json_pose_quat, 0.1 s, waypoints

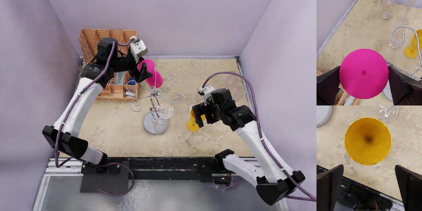R 197 -211 196, 53 25 -81, 43 -90 0, 88. L 355 61 370, 44 -83 -33, -90 -43 -12, 75. Camera -161 11 951, 49 0 -87, 0 -100 0
{"right": {"position": [0.197, -0.211, 0.196], "rotation": [0.068, -0.928, -0.211, -0.298], "gripper": 0.088}, "left": {"position": [0.355, 0.061, 0.370], "rotation": [0.267, 0.671, -0.464, 0.512], "gripper": 0.075}}

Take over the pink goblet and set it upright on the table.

{"right": {"position": [0.197, -0.212, 0.196], "rotation": [0.068, -0.927, -0.209, -0.303], "gripper": 0.089}, "left": {"position": [0.355, 0.062, 0.374], "rotation": [0.266, 0.671, -0.464, 0.513], "gripper": 0.034}}
